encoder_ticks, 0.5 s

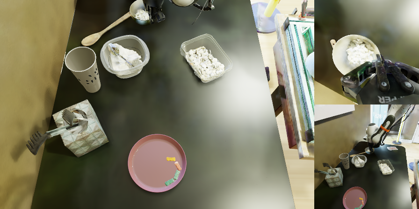R joints -14 35 -1 -113 -13 154 -38, 613 -171 110, 7 -13 -99, -56 82 -15, 5. Camera 537 537 817, 4 -45 -89, -100 -8 0
1893,2448,2036,765,1904,3800,1613,5

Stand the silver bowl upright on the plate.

1948,2305,2063,674,1901,3738,1682,0
